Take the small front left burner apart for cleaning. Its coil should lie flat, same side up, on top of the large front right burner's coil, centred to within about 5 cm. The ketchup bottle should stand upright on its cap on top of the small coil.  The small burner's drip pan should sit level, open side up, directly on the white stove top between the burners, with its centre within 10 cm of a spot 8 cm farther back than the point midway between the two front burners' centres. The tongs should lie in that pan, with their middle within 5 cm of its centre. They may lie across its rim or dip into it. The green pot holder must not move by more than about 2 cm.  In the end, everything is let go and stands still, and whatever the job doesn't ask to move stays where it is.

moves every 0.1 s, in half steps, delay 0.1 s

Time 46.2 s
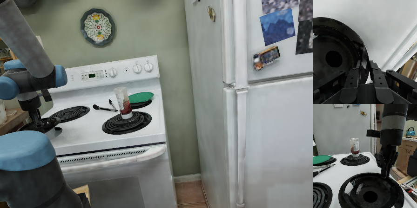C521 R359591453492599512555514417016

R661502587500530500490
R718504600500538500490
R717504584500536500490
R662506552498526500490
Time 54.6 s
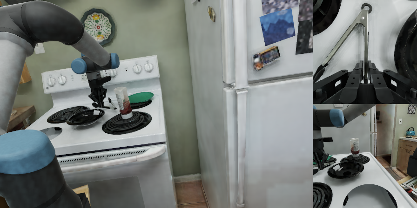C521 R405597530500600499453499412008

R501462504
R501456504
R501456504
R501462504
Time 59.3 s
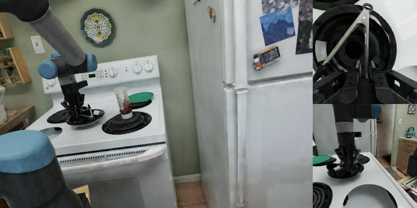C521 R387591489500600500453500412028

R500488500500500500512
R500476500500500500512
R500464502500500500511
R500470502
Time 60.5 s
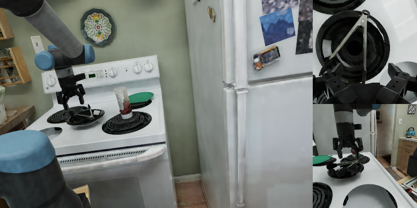C521 R387583488500600499453499412085

R501492504
R501492504
R501494504
R500496502
hold
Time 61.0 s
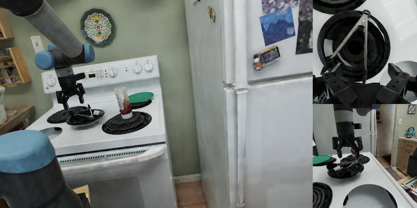C521 R387582489500600500453500412085

hold
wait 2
R488472502
R460412502
R437356498
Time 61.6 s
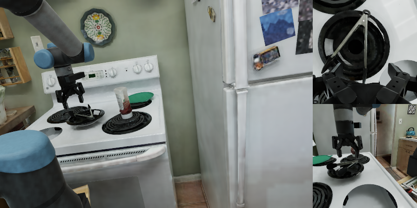C521 R385576489500600500453500412085

R440362493
R467424493
R490480498
hold
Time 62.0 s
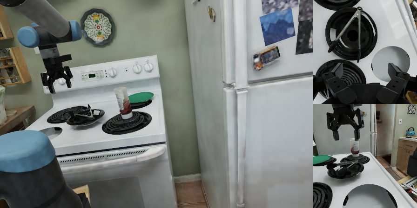C521 R377559488500600500453500412085

hold
hold
hold
hold
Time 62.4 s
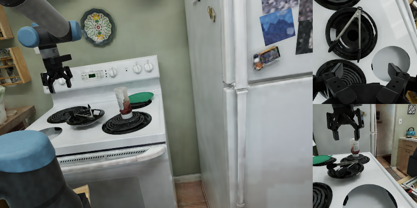C521 R377559488500600500453500412085

hold
hold
hold
hold
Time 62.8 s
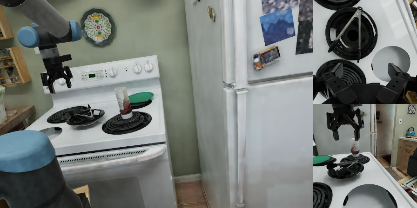C521 R377559488500600500453500412085

hold
hold
hold
hold
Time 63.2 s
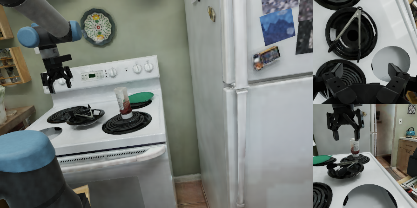C521 R377559488500600500453500412085

done
